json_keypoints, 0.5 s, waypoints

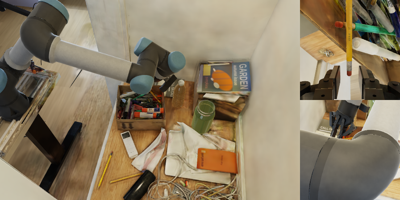R 627 224 145, -52 22 -82, -39 -92 0, 23. Camera 827 -490 1054, -13 55 -82, 97 23 0
{"arm": {"points": [689.7, 197.8, 243.9, 635.4, 243.7, 144.9, 618.7, 204.4, 145.1]}}

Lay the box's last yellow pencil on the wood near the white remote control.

{"arm": {"points": [680.5, 201.7, 233.1, 626.4, 246.8, 133.8, 610.4, 209.4, 133.9]}}
